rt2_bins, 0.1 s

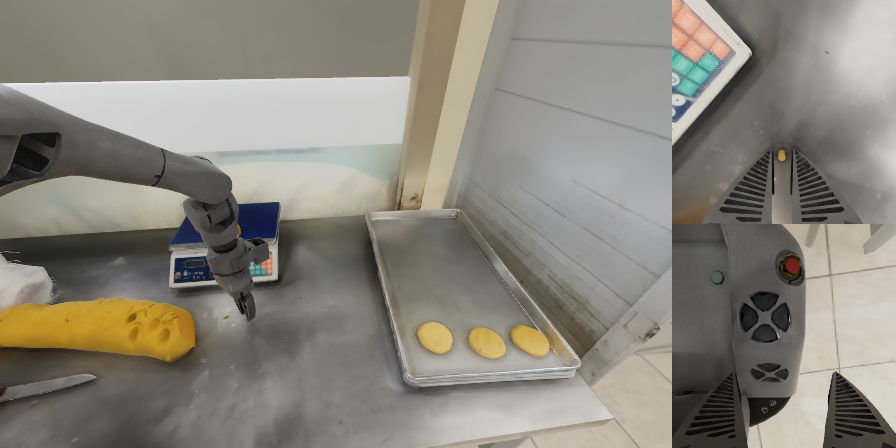R -23 -230 -401, -2 0 -100, 0 -100 0, 119. L 510 259 25, 0 -1 -100, -67 -74 0, 23. Base. Camera 56 23 648, 81 -1 -59, -1 -100 0

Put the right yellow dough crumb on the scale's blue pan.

0 128 128 128 128 128 128 2 128 128 126 128 128 128 207 128 128 128
